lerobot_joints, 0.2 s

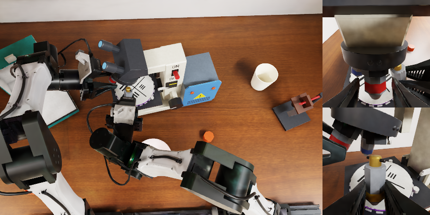R joints 65 125 71 27 70 28, 348 122 148, 98 -11 -15, -12 -99 -6, 24. L joints 12 114 87 -64 68 91, 393 167 190, 16 -92 -36, -98 -18 0, 44. Camera 24 44 888, 37 -3 -93, -4 -100 1
{"right_j1.pos": 65.1, "right_j2.pos": 124.6, "right_j3.pos": 71.5, "right_j4.pos": 26.5, "right_j5.pos": 70.0, "right_j6.pos": 27.8, "right_grip.pos": 26, "left_j1.pos": 11.5, "left_j2.pos": 113.6, "left_j3.pos": 86.8, "left_j4.pos": -63.8, "left_j5.pos": 68.0, "left_j6.pos": 90.5, "left_grip.pos": 47}

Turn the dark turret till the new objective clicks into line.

{"right_j1.pos": 64.4, "right_j2.pos": 124.4, "right_j3.pos": 70.9, "right_j4.pos": 28.5, "right_j5.pos": 68.8, "right_j6.pos": 26.2, "right_grip.pos": 15, "left_j1.pos": 11.5, "left_j2.pos": 113.6, "left_j3.pos": 86.8, "left_j4.pos": -63.7, "left_j5.pos": 68.0, "left_j6.pos": 90.5, "left_grip.pos": 15}
